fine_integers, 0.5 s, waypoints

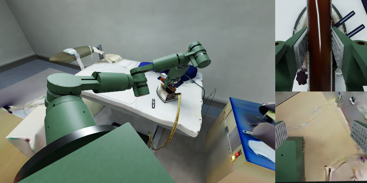R 368 -435 3, 30 1 -95, 1 -100 -1, 85. L 658 502 87, 7 40 -91, 98 -18 0, 30. Base. Head 55 39. Camera 87 49 591, 44 64 -63, 82 -57 -1
36812,-43501,288,-30955,-124,-4825,8520,65817,50183,8714,-21820,-18157,-4585,2982,0,0,0,9666,6792

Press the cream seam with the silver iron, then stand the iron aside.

36813,-43507,301,-30955,-121,-4827,8520,65843,50280,8451,-21821,-18137,-4622,0,0,0,0,9654,6789
